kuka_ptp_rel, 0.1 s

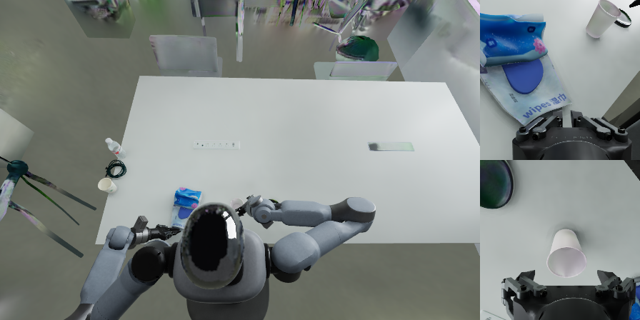R joints 4 30 -64 144 -70 38 -59, 278 -67 127, 33 30 -89, -68 74 0, 94. L joints 127 -49 -66 -125 -26 31 57, 157 247 55, 22 -63 -74, -65 -66 37, 14. Camera -38 -45 1274, 45 -2 -90, 0 -100 2

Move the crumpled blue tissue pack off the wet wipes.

R: GRIP(94.3)
L: PTP_REL {A1 -0.75, A2 3.66, A3 -1.35, A4 -0.70, A5 0.10, A6 0.88, A7 1.77}
L: GRIP(56.2)
